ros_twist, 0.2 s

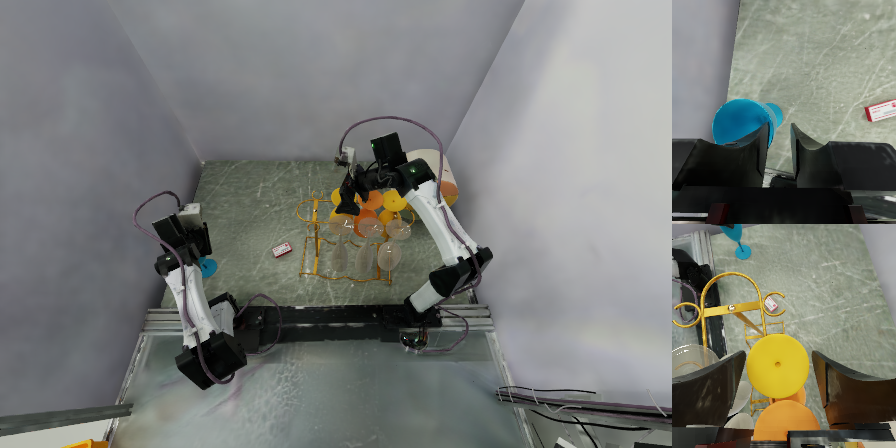R 279 -49 337, 17 82 -55, 98 -21 -1, 87. L 206 396 174, 70 18 -69, 18 -98 -7, 27. Camera -193 1 961, 52 -4 -85, -2 -100 4

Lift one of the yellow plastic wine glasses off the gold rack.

right_twist: {linear: {x: 0.000, y: 0.000, z: 0.000}, angular: {x: 0.00, y: 0.00, z: 0.00}}
right_gripper: {position: 0.087}
left_twist: {linear: {x: -0.017, y: -0.007, z: 0.090}, angular: {x: 0.17, y: -0.35, z: 0.01}}
left_gripper: {position: 0.028}
